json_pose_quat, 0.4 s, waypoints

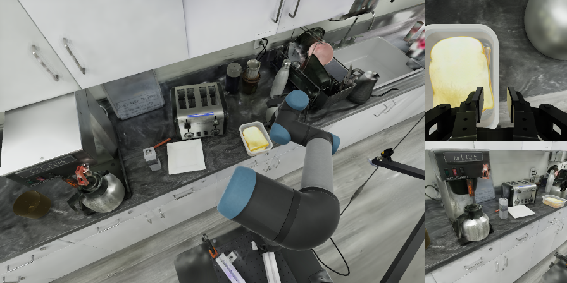R -148 -425 143, -1 -26 -97, -100 1 1, 26. Camera 282 77 989, -13 -50 -85, -97 26 0
{"arm": {"position": [-0.148, -0.425, 0.143], "rotation": [0.094, 0.698, -0.705, 0.089], "gripper": 0.026}}

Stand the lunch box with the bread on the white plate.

{"arm": {"position": [-0.150, -0.424, 0.136], "rotation": [0.092, 0.702, -0.701, 0.089]}}
